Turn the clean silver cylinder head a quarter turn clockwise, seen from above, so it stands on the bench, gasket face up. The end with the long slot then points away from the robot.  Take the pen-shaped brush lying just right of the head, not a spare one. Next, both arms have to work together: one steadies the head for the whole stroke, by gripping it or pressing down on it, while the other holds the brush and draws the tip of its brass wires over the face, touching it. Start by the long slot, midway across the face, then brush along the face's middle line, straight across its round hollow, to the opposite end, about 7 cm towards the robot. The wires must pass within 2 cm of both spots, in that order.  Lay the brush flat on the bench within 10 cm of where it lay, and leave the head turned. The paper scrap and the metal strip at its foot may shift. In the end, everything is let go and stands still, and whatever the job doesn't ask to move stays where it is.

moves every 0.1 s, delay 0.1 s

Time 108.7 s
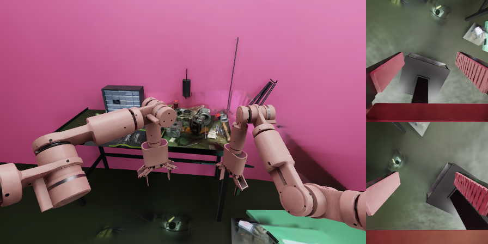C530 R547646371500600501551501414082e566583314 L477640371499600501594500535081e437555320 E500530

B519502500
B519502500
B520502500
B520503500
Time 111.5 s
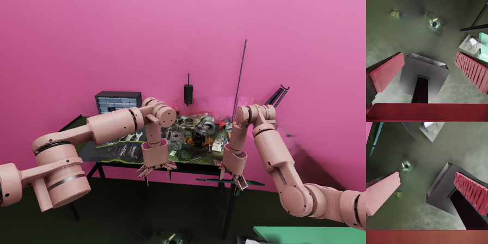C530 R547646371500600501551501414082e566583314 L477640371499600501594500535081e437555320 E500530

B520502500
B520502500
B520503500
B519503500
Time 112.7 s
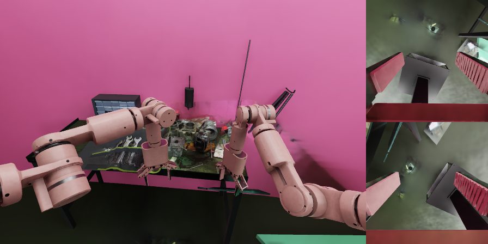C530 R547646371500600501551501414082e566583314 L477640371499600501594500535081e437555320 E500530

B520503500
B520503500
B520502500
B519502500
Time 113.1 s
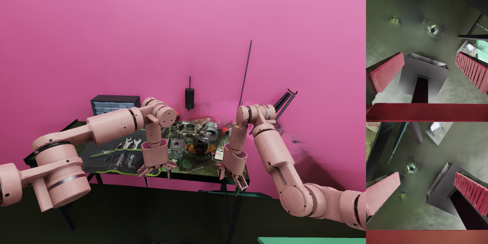C530 R547646371500600501551501414082e566583313 L477640371499600501594500535081e437555320 E500530

B519502500
B519502500
B519503500
B519503500
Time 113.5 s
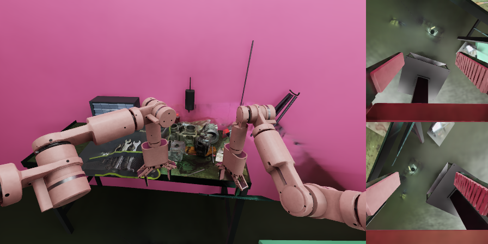C530 R547646371500600501551501414082e566583314 L477640371499600501594500535081e437555320 E500530

B519503500
B519502500
B519502500
B520502500
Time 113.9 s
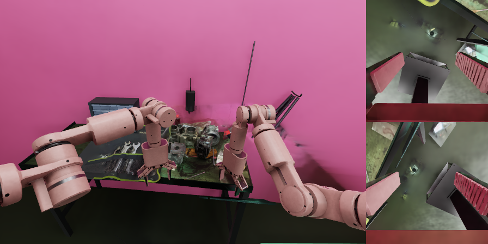C530 R547646371500600501551501414082e566583314 L477640371499600501594500535081e437555320 E500530

B520503500
B520503500
B519503500
B519502500
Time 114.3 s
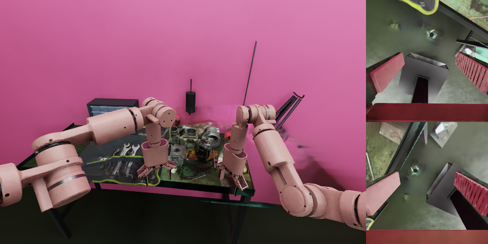C530 R547646371500600501551501414082e566583313 L477640371499600501594500535081e437555320 E500530

B519502500
B519502500
B519503500
B519503500
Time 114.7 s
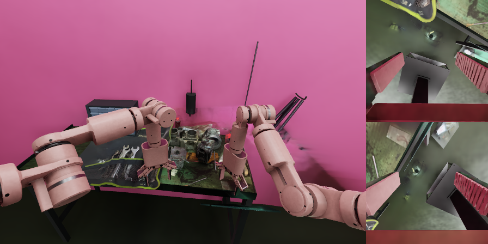C530 R547646371500600501551501414082e566583314 L477640371499600501594500535081e437555320 E500530

B519503500
B519502500
B519502500
B519502500
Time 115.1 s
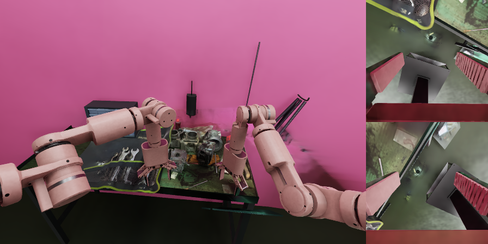C530 R547646371500600501551501414082e566583314 L477640371499600501594500535081e437555320 E500530

B519502500
B520503500
B520503500
B520503500
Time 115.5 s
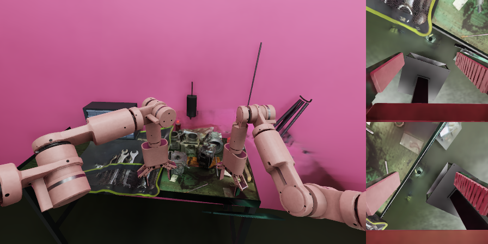C530 R547646371500600501551501414082e566583314 L477640371499600501594500535081e437555320 E500530

B519503500
B519502500
B519502500
B519502500
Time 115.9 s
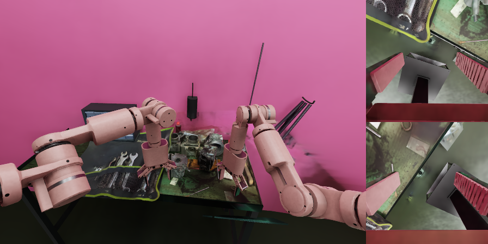C530 R547646371500600501551501414082e566583314 L477640371499600501594500535081e437555320 E500530

B519502500
B519503500
B519503500
B519503500
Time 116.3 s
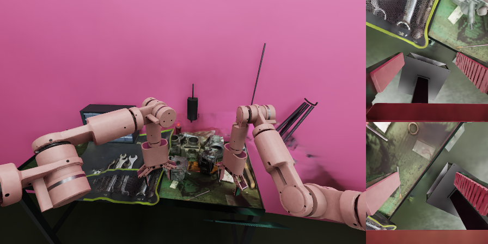C530 R547646371500600501551501414082e566583314 L477640371499600501594500535081e437555320 E500530

B519502500
B519502500
B519502500
B519503500
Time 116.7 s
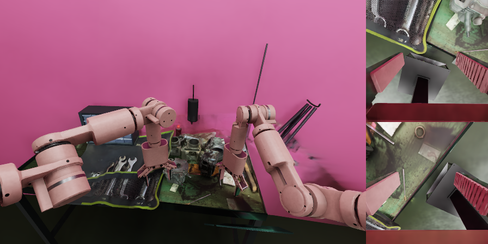C530 R547646371500600501551501414082e566583314 L477640371499600501594500535081e437555320 E500530

B520503500
B520503500
B520502500
B519502500
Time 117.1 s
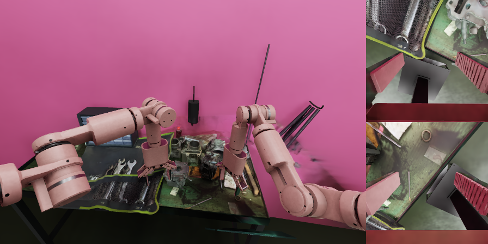C530 R547646371500600501551501414082e566583313 L477640371499600501594500535081e437555320 E500530

B519502500
B519503500
B519503500
B519503500
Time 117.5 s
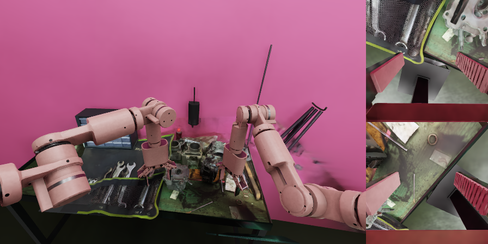C530 R547646371500600501551501414082e566583314 L477640371499600501594500535081e437555320 E500530

B519502500
B519502500
B519502500
B519502500
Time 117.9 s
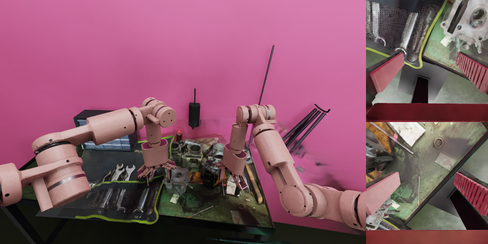C530 R547646371500600501551501414082e566583314 L477640371499600501594500535081e437555320 E500530

B519503500
B520503500
B520503500
B520503500
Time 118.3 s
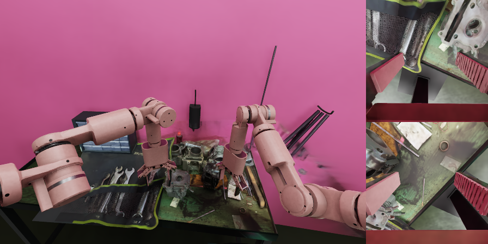C530 R547646371500600501551501414082e566583313 L477640371499600501594500535081e437555320 E500530

B519502500
B519502500
B519502500
B519502500
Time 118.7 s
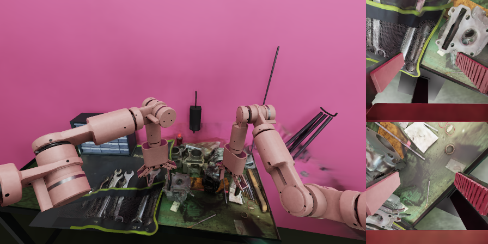C530 R547646371500600501551501414082e566583314 L477640371499600501594500535081e437555320 E500530

B519503500
B519503500
B514502500
B510502500
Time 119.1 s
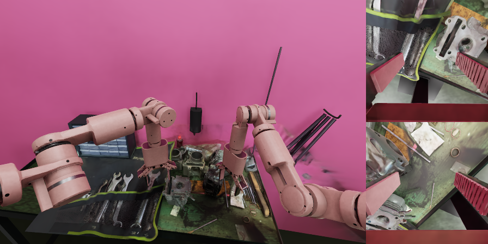C530 R547646371500600501551501414082e566583313 L477640371499600501594500535081e437555320 E500530

B505501500
hold
hold
hold
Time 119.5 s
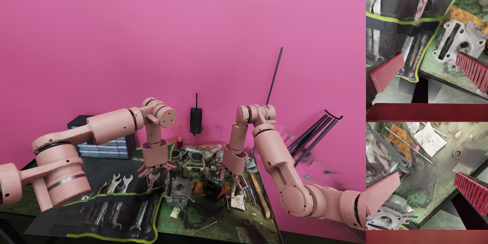C530 R547646371500600501551501414082e566583314 L477640371499600501594500535081e437556320 E500530

L500501501501499501500e500501500
L500504503503498502500e501506499
L501508504505497503500e501513499
L505512504507495504500e502517497
L508513504509494504500e504519495
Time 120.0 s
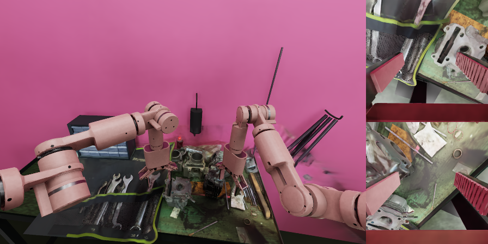C530 R547646371500600501551501414082e566583314 L478643372496600507592502539081e437560320 E500530

L514513501511494503500e502525495
L519515497512494501500e501529494
L524515492512495499500e501529492
L528513487512495497500e502528490
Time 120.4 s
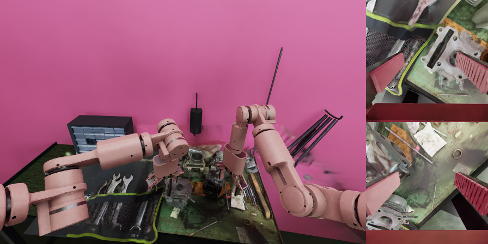C530 R547646371500600501551501414082e566583314 L485648373491597523588497548081e439569317 E500530

L532510482511495495500e502527489
L533509478509496493500e502524488
L531506477507497492500e501522489
L526504478505498492500e500518491
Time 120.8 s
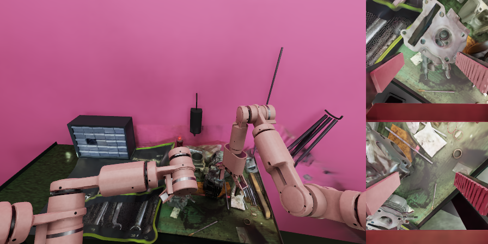C530 R547646371500600501551501414082e566583314 L498652366497593538583481553081e440580313 E500530

L520503481503499493500e500513493
L511502489501499496500e500507495
L504500496e502501498
hold
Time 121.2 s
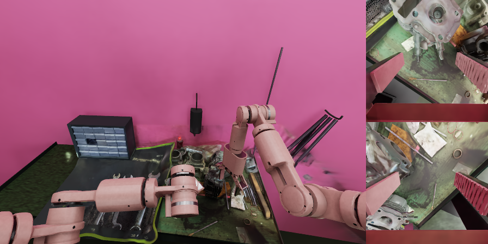C530 R547646371500600501551501414082e566583314 L506653360503591542580472554081e440585310 E500530

hold
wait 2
L500505503
L499510507
L498511508
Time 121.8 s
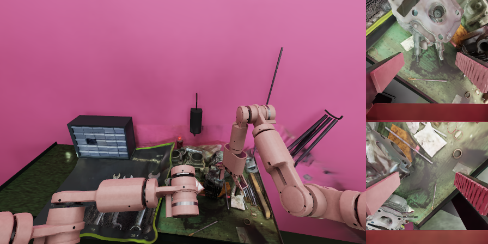C530 R547646371500600501551501414082e566583314 L506654361503591542579472554081e440585310 E500530

L498509507501500501500e503509491
L499510506e505510489
L501513503
L500512504
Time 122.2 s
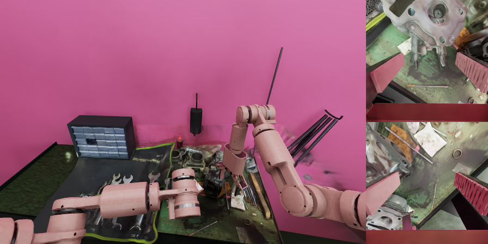C530 R547646371500600501551501414082e566583314 L505659364503590543580472554081e441587307 E500530

L500510504
L500508504
L500507504
L500507503
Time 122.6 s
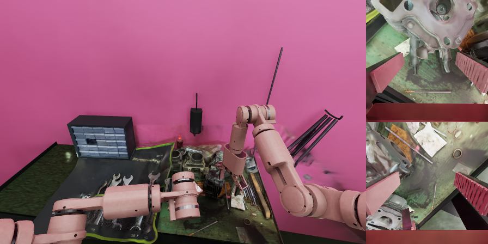C530 R547646371500600501551501414082e566583314 L505663365503591542580473554081e442588307 E500530

L500506503e504503495
L500506503e504502494
L501507501
L500503501
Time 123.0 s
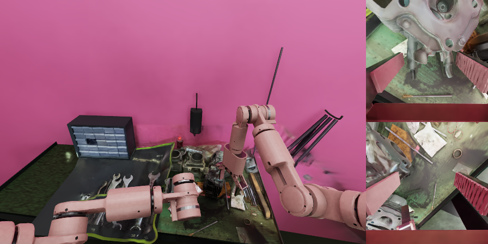C530 R547646371500600501551501414082e566583314 L505666367503590543580472554081e443588305 E500530

L500500500500500500460
L500500500500500500460
L500500500500500500460
L500499500500500500460
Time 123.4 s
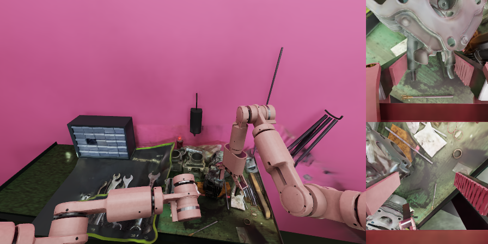C530 R547646371500600501551501414082e566583314 L505667367503591542580473553063e443588305 E500530

L500499500500500500460
L500500500500500500460
L500495500
L500489500
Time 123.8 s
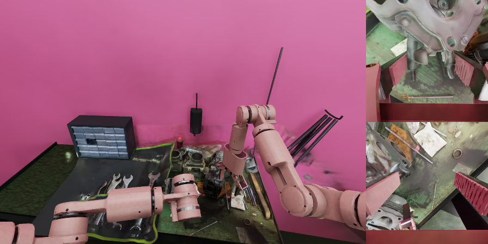C530 R547646371500600501551501414082e566583314 L505667367503591542580473554063e443588305 E500530

L500486501
L501484501
L501490501
L501496501
